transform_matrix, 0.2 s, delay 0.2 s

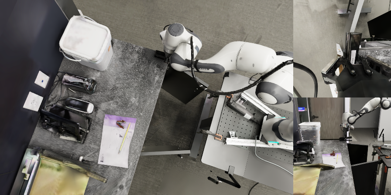R 717 -193 15, -1 0 -100, -1 100 0, 37. Camera 676 287 1235, 6 -17 -98, -94 -35 0
matrix: -1.000 -0.010 -0.007 0.717 -0.010 1.000 -0.001 -0.193 0.007 -0.001 -1.000 0.015; gripper: 0.037

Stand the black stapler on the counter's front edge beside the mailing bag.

matrix: -1.000 0.000 -0.007 0.720 0.000 1.000 0.000 -0.194 0.007 0.000 -1.000 0.055; gripper: 0.000
